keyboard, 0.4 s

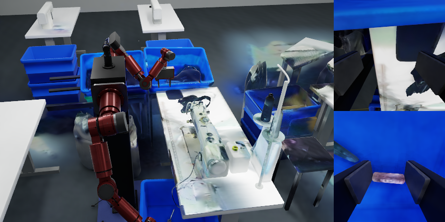R -16 1503 837, 22 97 -8, 18 -12 -98, 46. L -21 1124 2001, 0 100 -2, 99 1 15, 78. Camera 1228, 0 56 83, 100 0 0

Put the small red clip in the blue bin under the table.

R> z12
